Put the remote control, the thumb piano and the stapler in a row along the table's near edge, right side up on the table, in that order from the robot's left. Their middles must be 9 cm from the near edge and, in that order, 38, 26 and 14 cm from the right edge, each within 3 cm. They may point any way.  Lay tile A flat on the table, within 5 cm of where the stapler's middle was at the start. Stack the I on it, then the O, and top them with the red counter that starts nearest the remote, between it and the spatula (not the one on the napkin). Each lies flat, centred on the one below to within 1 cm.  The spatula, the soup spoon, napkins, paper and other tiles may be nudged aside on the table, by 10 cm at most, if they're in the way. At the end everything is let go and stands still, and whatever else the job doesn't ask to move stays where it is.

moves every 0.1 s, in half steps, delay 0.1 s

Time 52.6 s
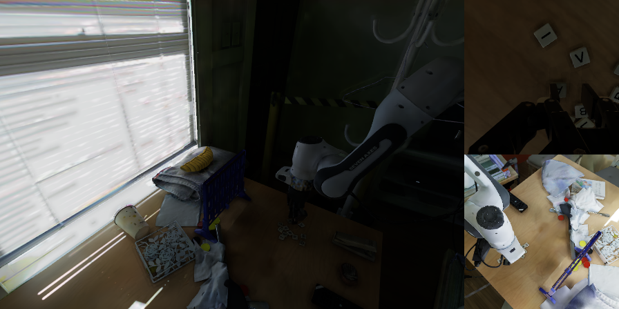C534 R567673400502600497515497401031e639526360

R480524518506500502500
R480524518506500502500
R483526517506500502500
R483526517506500502500
R484528515507500503500
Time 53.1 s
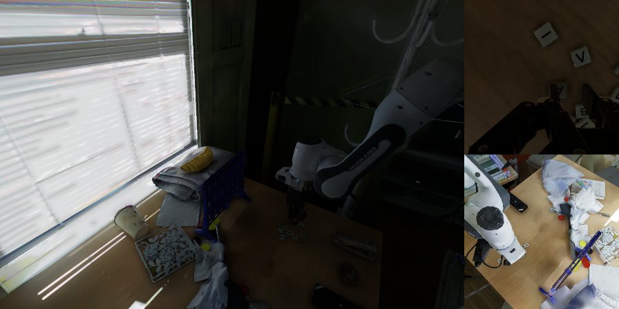C534 R567674400502600497515497401031e639527361

R484528515507500503500
R484526515507502503500
R484526513506502502500
R484526513506502502500
R484524513507502503500
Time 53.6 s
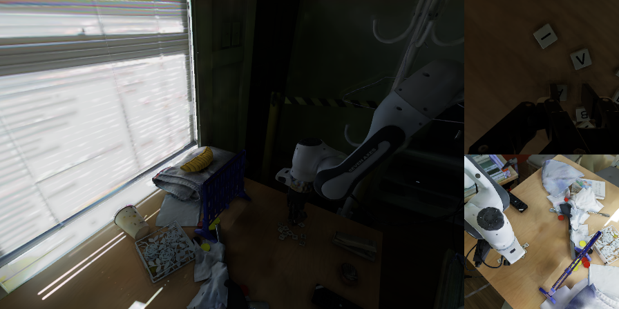C534 R568675400502600497515497401031e638527361

R484524515507502503500
R484522515507502503500
R484522513506502502500
R484520513506500502500
R485518511
